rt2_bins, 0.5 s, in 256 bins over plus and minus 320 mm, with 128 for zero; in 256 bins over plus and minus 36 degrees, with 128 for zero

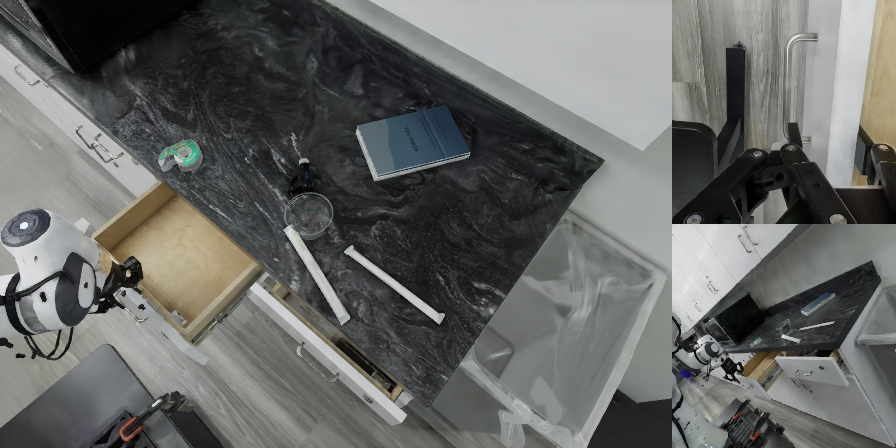R 296 305 -61, 1 0 -100, 100 6 1, 40. Camera 397 -214 843, 33 31 -89, 69 -73 0

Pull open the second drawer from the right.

0 128 128 128 128 128 128 138
